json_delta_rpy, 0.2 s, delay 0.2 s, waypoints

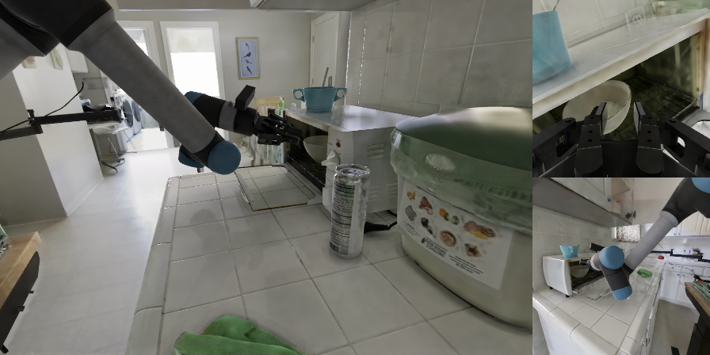R 767 110 152, 78 -55 -29, -62 -73 -29, 31. Camera 411 -460 305, 40 84 -37, 90 -44 -4

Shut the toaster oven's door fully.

{"arm": {"position": {"x": -28.4, "y": 19.4, "z": 2.0}, "rotation": {"roll": -0.7, "pitch": 2.7, "yaw": 3.4}, "grip": 0.25}}
